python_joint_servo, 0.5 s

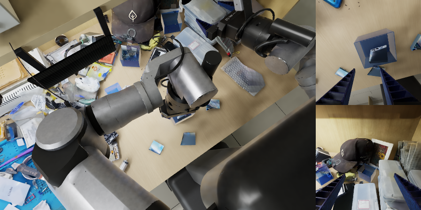R joints 10 -19 5 -135 -9 41 -81, 442 -220 214, 96 14 -26, 15 -99 1, 103. L joints -70 36 -73 -117 70 91 15, 223 48 89, -4 2 -100, -36 -93 0, 55. Camera 144 183 732, 22 -15 -96, -55 -84 0
right.servo_j([0.171, -0.329, 0.083, -2.364, -0.164, 0.716, -1.421])
right.gripper.move(0.103)
left.servo_j([-1.221, 0.635, -1.272, -2.039, 1.223, 1.590, 0.270])
left.gripper.move(0.055)

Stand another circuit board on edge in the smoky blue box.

left.servo_j([-1.107, 1.046, -1.382, -2.420, 0.897, 1.300, 0.737])
left.gripper.move(0.064)
